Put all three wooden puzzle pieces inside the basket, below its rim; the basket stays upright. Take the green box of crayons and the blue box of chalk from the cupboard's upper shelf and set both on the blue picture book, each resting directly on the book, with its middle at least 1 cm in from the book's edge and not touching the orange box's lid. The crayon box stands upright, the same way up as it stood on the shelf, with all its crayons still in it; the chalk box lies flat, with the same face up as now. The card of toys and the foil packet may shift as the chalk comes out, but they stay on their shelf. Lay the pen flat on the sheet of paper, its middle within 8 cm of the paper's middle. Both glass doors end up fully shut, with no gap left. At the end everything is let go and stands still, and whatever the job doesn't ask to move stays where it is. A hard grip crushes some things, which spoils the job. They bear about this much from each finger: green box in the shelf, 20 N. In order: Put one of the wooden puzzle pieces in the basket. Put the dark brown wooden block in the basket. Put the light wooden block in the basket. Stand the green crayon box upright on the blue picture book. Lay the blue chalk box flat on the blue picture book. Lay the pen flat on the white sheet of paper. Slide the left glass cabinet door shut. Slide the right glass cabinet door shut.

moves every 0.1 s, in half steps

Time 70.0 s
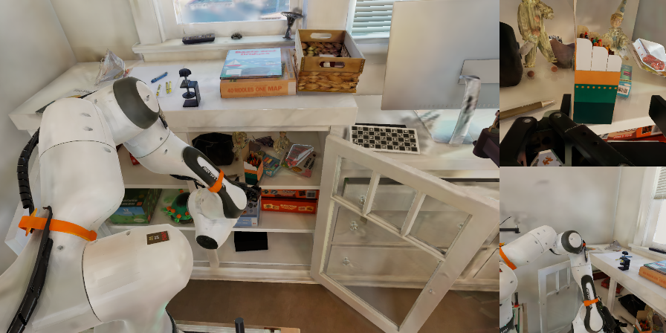C540 R486695464533515593594498467077e423574381

R485538525499496505500
R487536521500498507500
R490536522500498507500
R491528521
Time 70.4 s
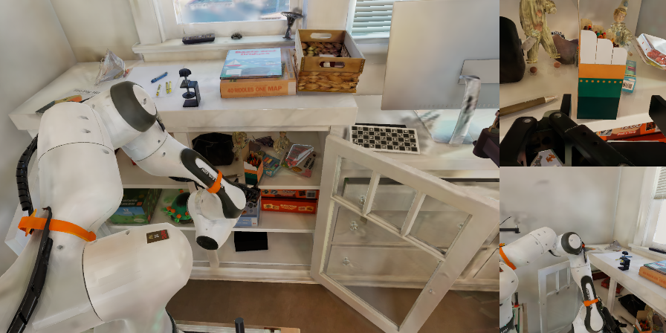C540 R485698465532516593595499468077e421577381

R492520518
R495510515
R496502509
R499496503
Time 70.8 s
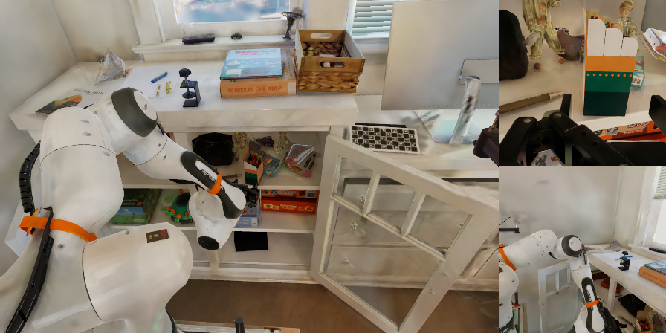C540 R484701467531516594595500469077e420580382

R500494500
R501494497
R501494497
R500496496
R500496496
R498496497
R498496497
R498496497
R498496497
R510498524
R521502548498504501500
R528504567e506532506
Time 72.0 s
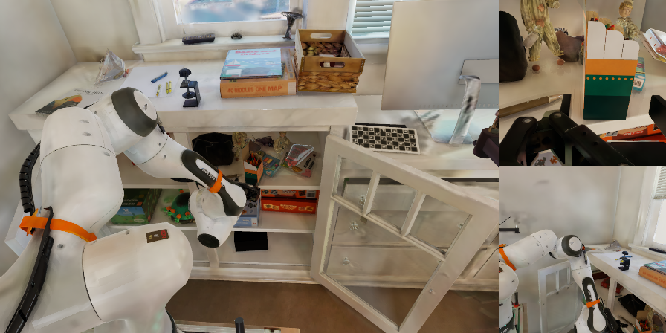C540 R485700469531516594595500468077e420580382

R527506563e498538504
R526512561
R520522553
R516528548501498497500
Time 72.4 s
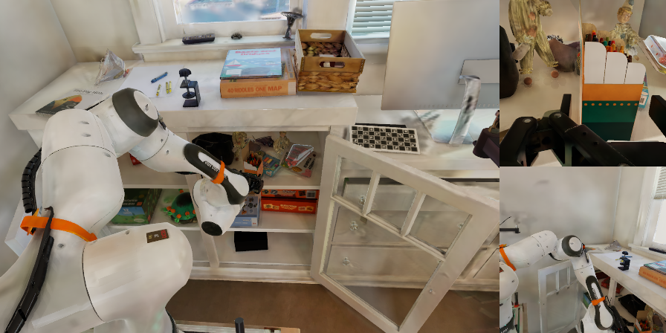C540 R489698477533517593594501466077e421582382

R516528544e485566502
R516528539e482564501
R511524535
R504524535502498499500
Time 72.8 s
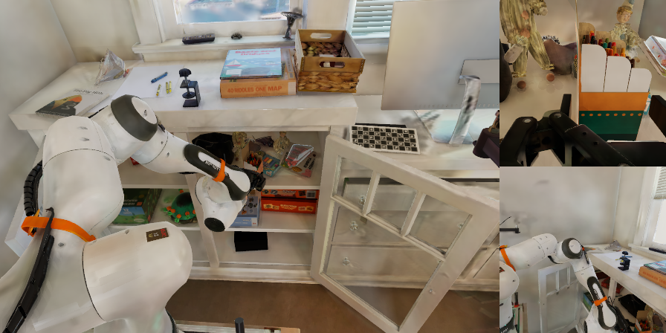C540 R491699481534517592594500465077e420586382

R505524532
R506522531e487554498
R509520527e484554496
R506520522
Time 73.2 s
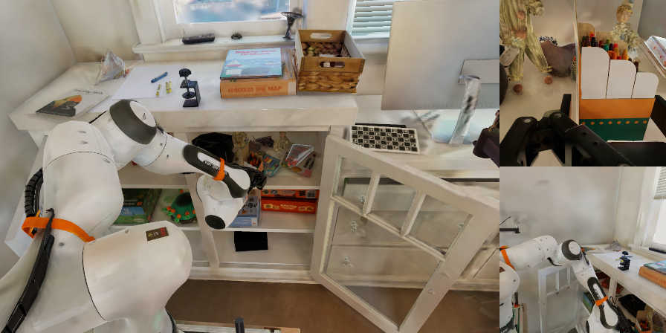C540 R492700484535517592593501464077e419589382

R498520517
R496520514
R500518512
R500516512
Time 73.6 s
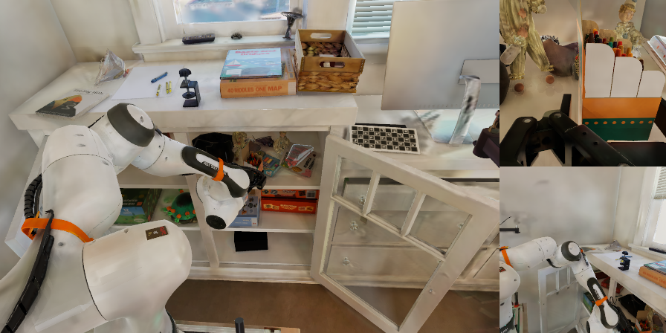C540 R492700485535517592594501465077e418592382

R502514511
R500512507
R499506503
hold
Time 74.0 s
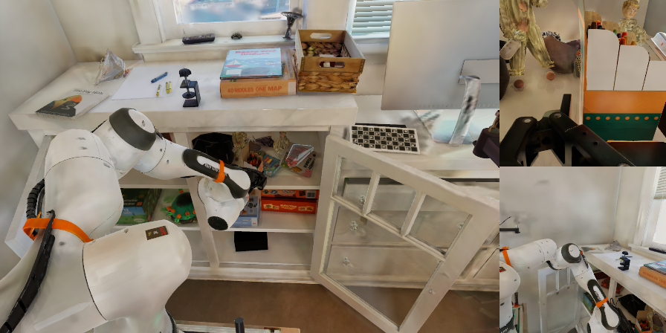C540 R492703486534516593594500466077e418594382

hold
R500496500
R500496500
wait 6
R501498497500500500480
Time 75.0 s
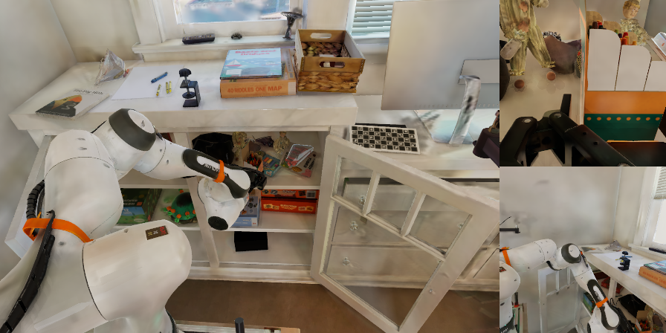C540 R492702486533516593594500466075e418595382

R501498497500500500480
R501498497500500500483
R501498497500500500494
hold
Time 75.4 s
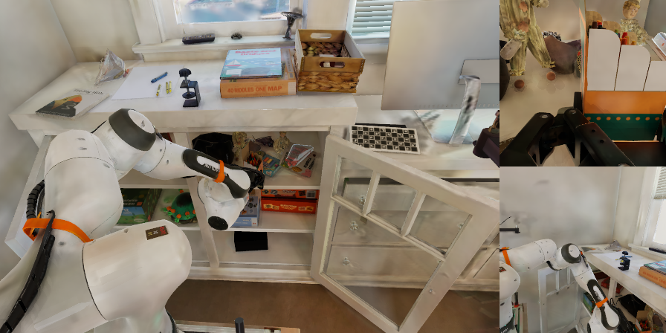C540 R492702486533516593594500466057e418595382

hold
hold
hold
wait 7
R497498502
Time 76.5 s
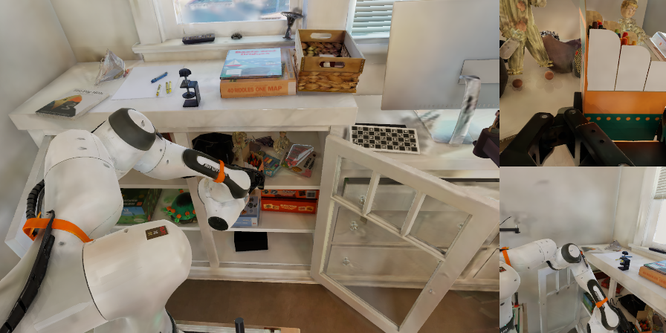C540 R492702485534517593594500466057e418595382

R497498502
R498498504
R498498504
R498498504
R498498504
R498498504
R499498503
hold
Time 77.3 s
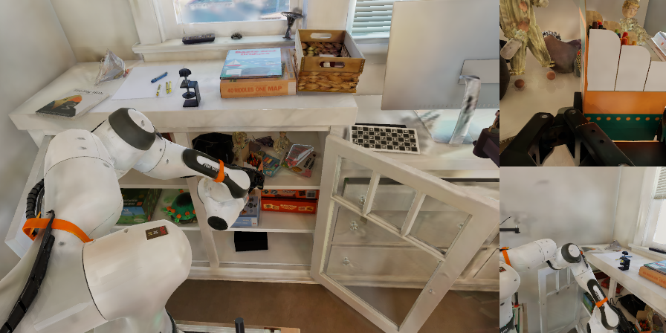C540 R492702486534517593594500466057e418594382

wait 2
R499476494
R496454486
R496456486
R495464487e473474490
R495478491e474488492
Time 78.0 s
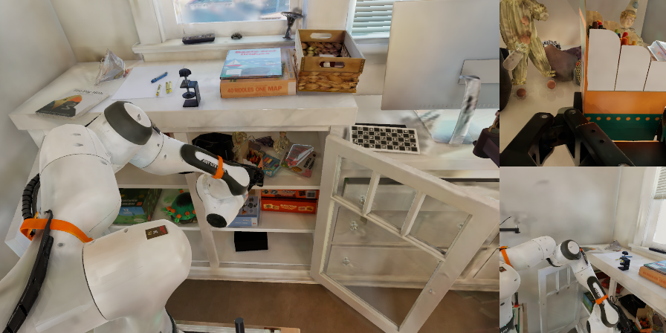C540 R492698485534516593594500466057e417590382

R496488493
R499494494
R500496496
R501496497
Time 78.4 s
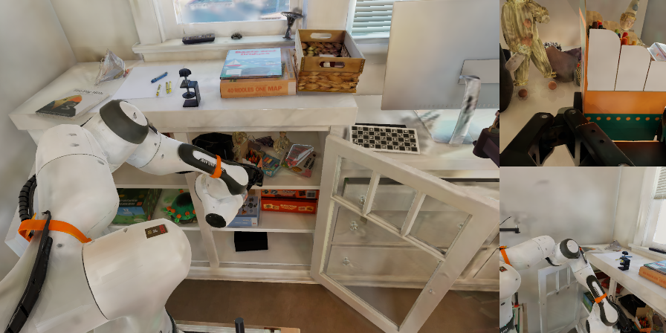C540 R491697484533517593594500466057e415589381

hold
hold
R501504502
R503506501
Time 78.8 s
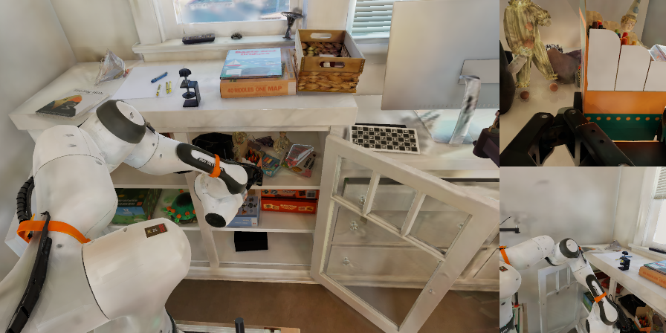C540 R491696484533516593594500466057e414589381

R503506501
R503506501
R504504502
R502504503
R500502504
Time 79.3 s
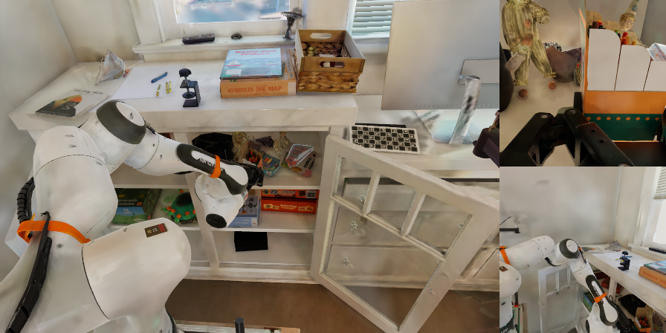C540 R491696483533517593594500466057e414590381

R500502504
R499500505
R500500504
hold
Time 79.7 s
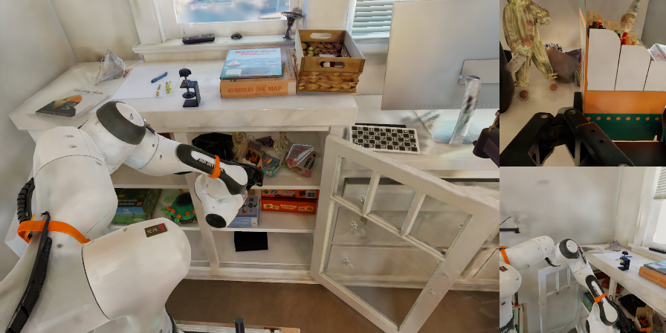C540 R491696484533516593594500466057e414590381

hold
hold
hold
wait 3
R488490475500502500500
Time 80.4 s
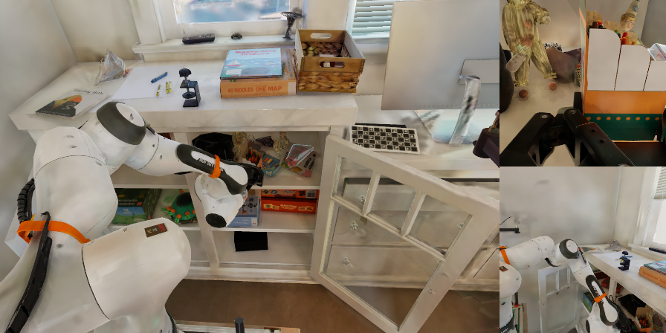C540 R491697484533516593594500466057e413590380

R475480450500504500500
R463472424
R463468429
R448460431500512500500e438440465
